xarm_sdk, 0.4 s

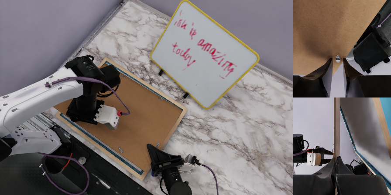R 183 18 95, 61 74 -26, -39 -1 -92, 2. L 122 288 132, -38 1 -92, -87 -33 36, 19. Camera 129 15 771, 28 17 -95, 55 -83 1
right.set_servo_cartesian([182.9, 18.2, 95.4, -106.0, 16.4, -44.1])
right.set_gripper_position(23)
left.set_servo_cartesian([121.7, 287.7, 132.0, 158.9, 7.7, -72.5])
left.set_gripper_position(181)

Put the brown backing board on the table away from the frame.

right.set_servo_cartesian([185.5, 18.0, 124.3, -103.1, 13.3, -43.6])
right.set_gripper_position(0)
left.set_servo_cartesian([141.6, 310.1, 200.2, 177.1, -4.3, -54.1])
left.set_gripper_position(185)
